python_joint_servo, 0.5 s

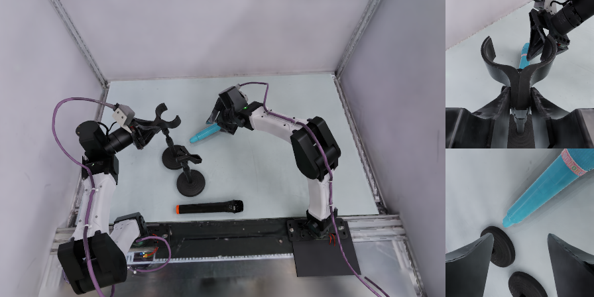R joints 37 114 85 -19 0 60, 399 32 104, 54 39 -74, -22 -79 -57, 62. L joints 13 55 36 9 61 7, 296 224 262, 66 -75 -6, -75 -66 1, 19. Camera -181 15 937, 49 -1 -87, -4 -100 -1
right.servo_j([0.651, 1.992, 1.483, -0.333, 0.004, 1.052])
right.gripper.move(0.062)
left.servo_j([0.226, 0.955, 0.629, 0.165, 1.059, 0.127])
left.gripper.move(0.019)

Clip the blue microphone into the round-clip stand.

right.servo_j([0.583, 2.288, 2.001, -1.006, 0.039, 1.532])
left.servo_j([0.225, 0.956, 0.617, 0.170, 1.040, 0.126])
left.gripper.move(0.000)
